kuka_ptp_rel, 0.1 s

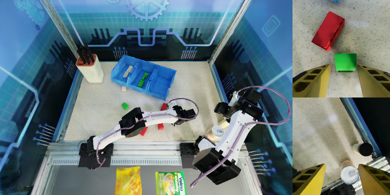R joints -41 54 57 -67 -6 -11, 167 -430 195, 38 -21 -90, -49 -87 0, 61. L joints -73 145 124 -63 -28 -79, 217 -161 23, 48 6 -88, 10 -99 -1, 46. Camera -113 2 847, 50 0 -87, 0 -100 0

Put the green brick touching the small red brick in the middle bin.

R: PTP_REL {A1 -0.32, A2 0.13, A3 0.10, A4 -0.12, A5 -0.46, A6 -0.42}
R: GRIP(60.3)
L: PTP_REL {A1 -0.01, A2 -0.16, A3 -0.27, A4 0.28, A5 0.02, A6 -0.01}
L: GRIP(45.5)
